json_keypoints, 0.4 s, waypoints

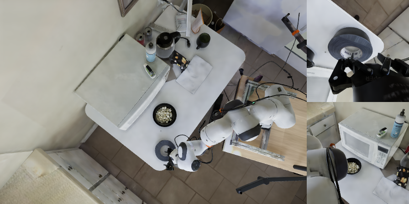R 502 511 53, 47 11 -88, -23 97 0, 88. Camera 644 405 1620, 5 -17 -99, -95 -32 1
{"arm": {"points": [446.5, 497.9, 158.0, 514.9, 458.7, 52.7, 489.8, 563.7, 52.6]}}

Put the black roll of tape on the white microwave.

{"arm": {"points": [447.6, 500.5, 132.2, 516.3, 461.6, 27.0, 491.1, 566.6, 27.1]}}
